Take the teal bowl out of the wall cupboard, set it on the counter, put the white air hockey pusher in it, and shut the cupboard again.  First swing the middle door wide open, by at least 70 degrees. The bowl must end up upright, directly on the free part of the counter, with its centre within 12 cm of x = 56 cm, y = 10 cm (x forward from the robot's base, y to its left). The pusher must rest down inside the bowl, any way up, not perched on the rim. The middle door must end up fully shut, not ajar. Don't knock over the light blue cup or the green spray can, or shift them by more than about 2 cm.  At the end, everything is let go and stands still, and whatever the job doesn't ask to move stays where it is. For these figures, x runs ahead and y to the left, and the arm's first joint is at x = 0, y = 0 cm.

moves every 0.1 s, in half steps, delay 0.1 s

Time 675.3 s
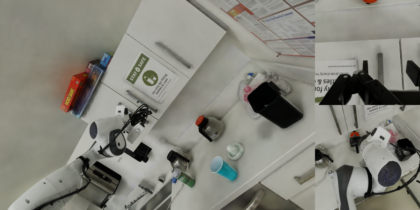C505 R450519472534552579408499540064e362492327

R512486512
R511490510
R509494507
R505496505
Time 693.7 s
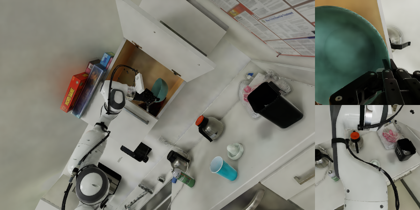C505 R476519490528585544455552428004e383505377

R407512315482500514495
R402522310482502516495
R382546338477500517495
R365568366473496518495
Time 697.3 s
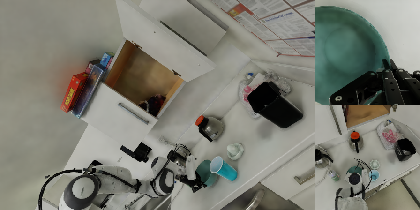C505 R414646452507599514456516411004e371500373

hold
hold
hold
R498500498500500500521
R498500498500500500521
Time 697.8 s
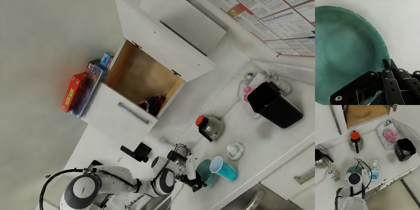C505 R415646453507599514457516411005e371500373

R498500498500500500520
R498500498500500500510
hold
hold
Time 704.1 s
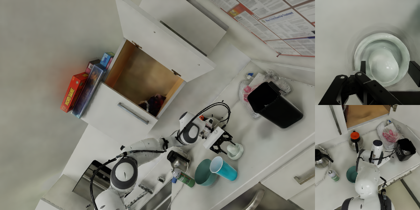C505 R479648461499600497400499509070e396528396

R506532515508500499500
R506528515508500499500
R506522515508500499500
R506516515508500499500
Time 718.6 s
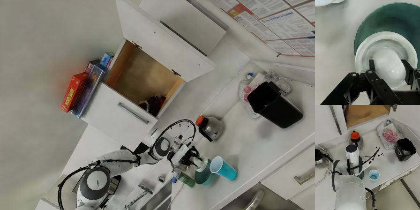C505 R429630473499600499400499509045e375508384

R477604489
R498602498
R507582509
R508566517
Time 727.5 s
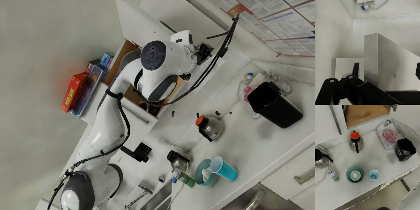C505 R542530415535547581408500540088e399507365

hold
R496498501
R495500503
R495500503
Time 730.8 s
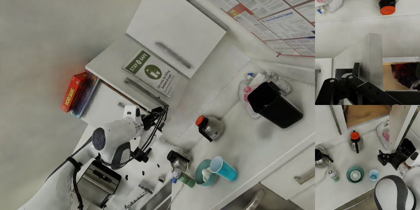C505 R464529438533548581408498539088e355496311

R428532597484502500500
R443530601484502500500
R455526605486504500500
R468520609486504500500
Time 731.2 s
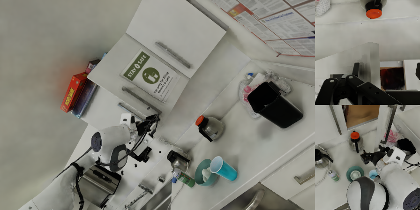C505 R450531453531553579408497538088e352494317

R478514614488502498500
R487512617488502498500
R495510620488502498500
R504510618490502499500
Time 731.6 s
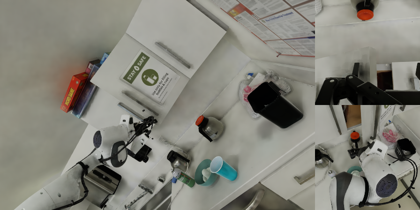C505 R443532469531557576408498539088e353492328

R510510617490502499500
R514508603492500499500
R515508593492500499500
R515506563494500499500
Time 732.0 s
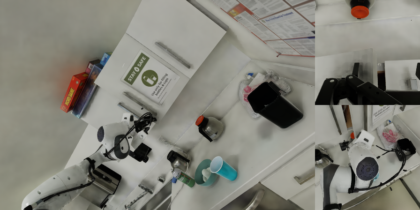C505 R441533484531560574408498540088e357491339

R513506538494500497500
R501506504494498497500
R491504480494498497500
R474504456494498497500
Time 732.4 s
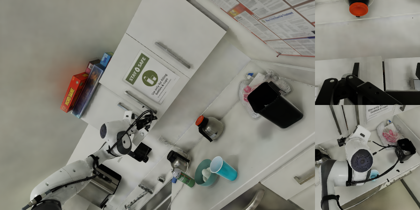C505 R442533489531560574409498541088e360491344

R461506436494498497500
R456510427494498497500
R455514429494498499500
R465516445494498499500
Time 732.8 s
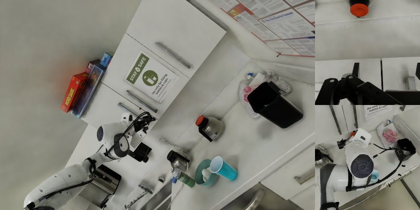C505 R440532484532560574409499541088e357491340

R475518462496496501500
R483518475
R488518482
R488518486496496501500
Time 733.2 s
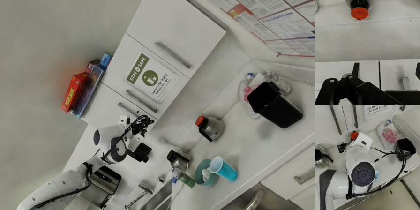C505 R437531480533560573409499541088e354491336

R488516488494496499500
R487512490496496499500
R491506493
R495502495
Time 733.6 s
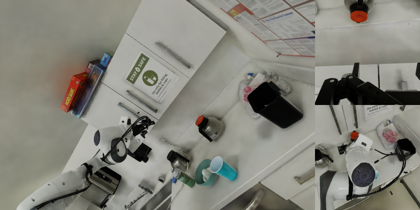C505 R436533479532561573409499541088e353492335

hold
hold
hold
hold
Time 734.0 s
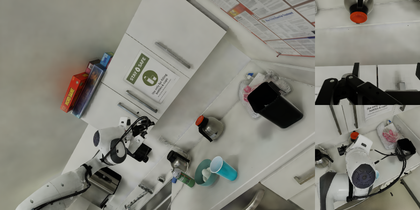C505 R436534478531561572408500540088e353492334

hold
hold
hold
hold
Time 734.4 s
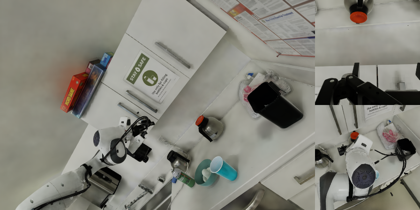C505 R436534478531561573408500540088e353492334

hold
hold
hold
hold
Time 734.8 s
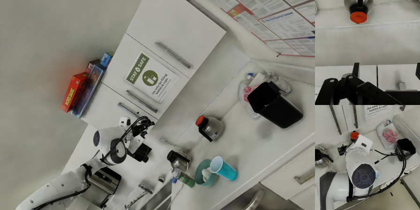C505 R436534478531561573408500540088e353492334

hold
hold
hold
hold
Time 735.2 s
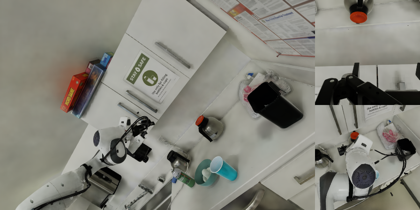C505 R436534478531561573408500540088e353492334

done
